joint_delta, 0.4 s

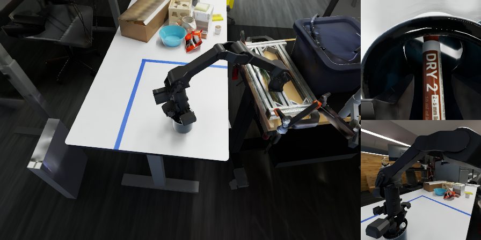R joints 22 148 118 -68 -4 -5, 415 184 71, -15 2 -99, 44 -89 -8, 35. Camera 372 798 909, 6 -58 -81, -99 -10 0

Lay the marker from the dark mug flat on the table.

R499506504500500499471
